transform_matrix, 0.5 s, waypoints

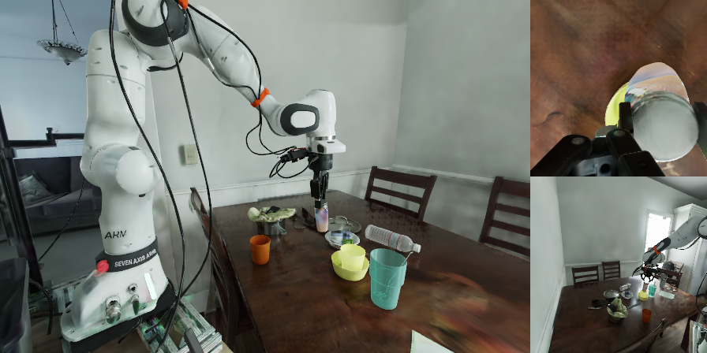R 488 -255 245, 3 -1 -100, 96 27 2, 42. Camera -115 -600 485, 70 69 -21, 70 -72 -3
matrix: -0.268 0.963 0.027 0.488 0.963 0.268 -0.006 -0.255 -0.013 0.025 -1.000 0.245; gripper: 0.042

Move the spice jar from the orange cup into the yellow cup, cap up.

matrix: -0.258 0.966 -0.001 0.529 0.966 0.258 -0.002 -0.337 -0.002 -0.001 -1.000 0.230; gripper: 0.002
